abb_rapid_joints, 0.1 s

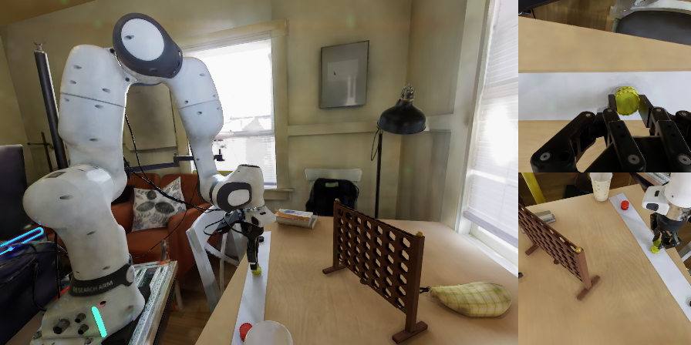R joints 4 14 12 -153 -12 167 43, 383 132 46, -1 0 -100, 26 97 0, 31. Camera 309 -522 492, 16 97 -19, 98 -17 -5
MoveAbsJ [4.3,14.0,11.7,-153.4,-12.0,166.7,43.3], vmax, fine, tool0;
g_MoveTo 30.7;

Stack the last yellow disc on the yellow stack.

MoveAbsJ [6.6,16.7,9.4,-151.8,-14.4,168.1,45.9], vmax, fine, tool0;
g_MoveTo 0.0;
